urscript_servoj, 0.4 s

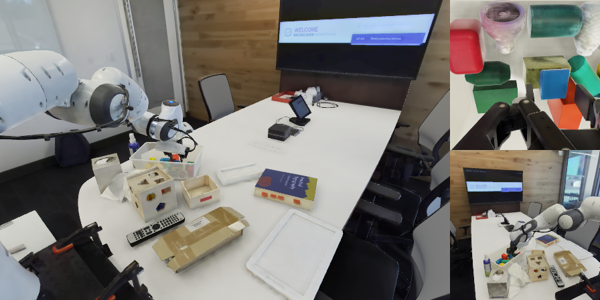R joints 22 82 5 -51 9 148 -17, 730 366 64, 17 25 -95, -52 84 13, 49. Camera 79 -489 643, 69 57 -45, 63 -78 -2
servoj([0.3891, 1.4393, 0.0797, -0.8849, 0.1563, 2.5753, -0.2896])
rq_move(115)

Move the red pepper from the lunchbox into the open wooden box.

servoj([0.5022, 1.2496, -0.0425, -1.1306, 0.0825, 2.4395, -0.1237])
rq_move(99)
